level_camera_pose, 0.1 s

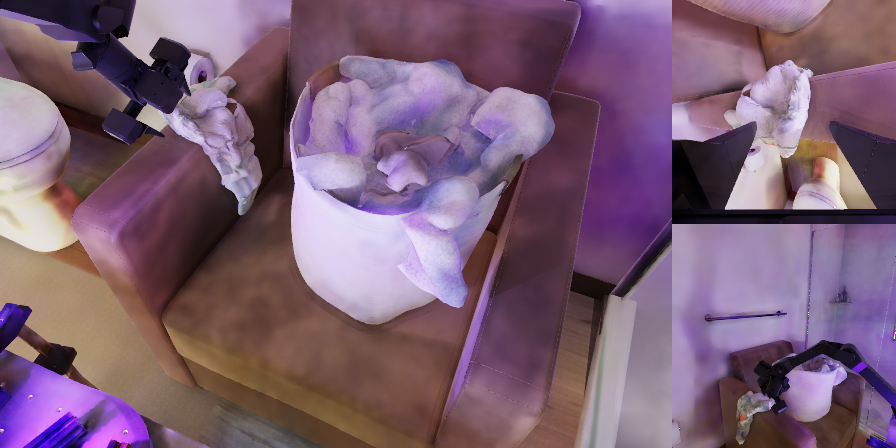R -296 522 718, 29 89 36, -49 46 -74, 85. Camera 502, 0 76 65, 100 0 0
R426630429529589536451546426085

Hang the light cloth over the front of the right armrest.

R426632430529589536450546427086
